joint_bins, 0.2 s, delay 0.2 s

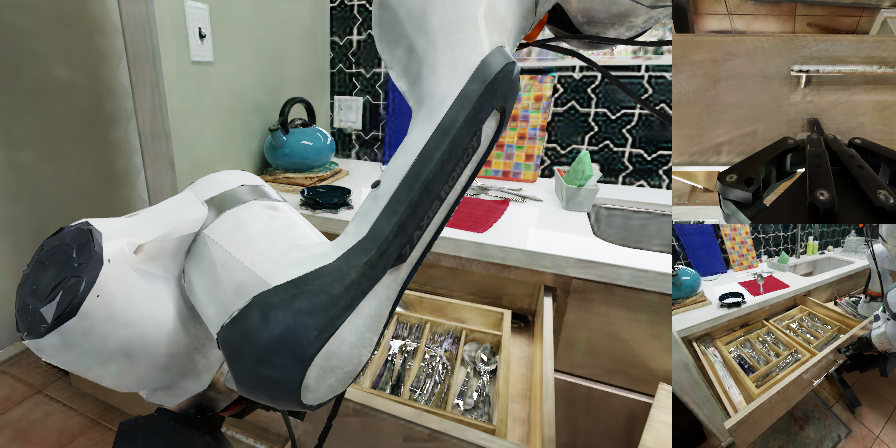R joints 11 34 39 -109 -55 103 150, 467 291 -78, 20 -58 -79, 95 32 1, 0. Camera 140 527 298, 66 -67 -34, -71 -71 0

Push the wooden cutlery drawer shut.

124 123 124 122 127 134 125 0
